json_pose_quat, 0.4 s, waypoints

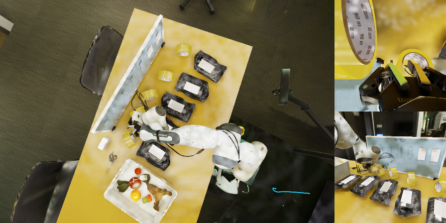R 732 183 64, 39 60 -70, -84 55 0, 46. Camera 529 31 1432, 3 -6 -100, -89 -46 0
{"arm": {"position": [0.732, 0.183, 0.064], "rotation": [0.339, -0.438, 0.811, 0.186], "gripper": 0.046}}

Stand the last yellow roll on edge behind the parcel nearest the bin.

{"arm": {"position": [0.711, 0.162, 0.127], "rotation": [0.334, -0.440, 0.813, 0.183], "gripper": 0.088}}
